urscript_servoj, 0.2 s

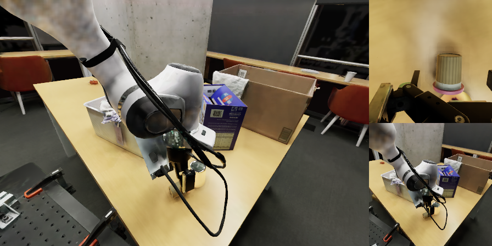R joints -21 28 -1 -122 1 149 7, 530 -209 63, -1 1 -100, 49 87 1, 88. Camera 255 -383 475, 74 43 -52, 54 -84 7
servoj([-0.3600, 0.4950, -0.0190, -2.1278, 0.0126, 2.6056, 0.1213])
rq_move(0)

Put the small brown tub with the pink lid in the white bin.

servoj([-0.3512, 0.5674, -0.0266, -2.0997, 0.0153, 2.6704, 0.1448])
